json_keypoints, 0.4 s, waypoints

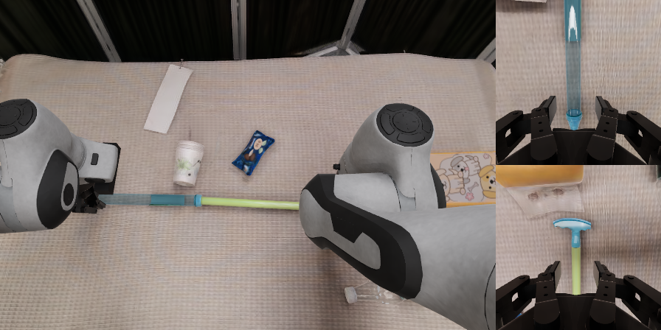R 385 -196 117, 0 0 -100, -100 -1 0, 42. L 368 315 97, 0 1 -100, -100 -4 0, 50. Camera 158 -18 852, 36 3 -93, 7 -100 0
{"right": {"points": [384.3, -195.9, 237.5, 415.8, -195.3, 117.6, 353.7, -196.1, 117.3]}, "left": {"points": [368.6, 314.1, 216.6, 333.6, 313.5, 96.7, 403.2, 316.4, 96.6]}}

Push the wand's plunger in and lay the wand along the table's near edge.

{"right": {"points": [388.4, -194.5, 165.0, 419.9, -193.9, 45.1, 357.5, -195.1, 44.9]}, "left": {"points": [373.8, 320.5, 159.6, 338.9, 319.5, 39.6, 408.7, 322.8, 39.6]}}
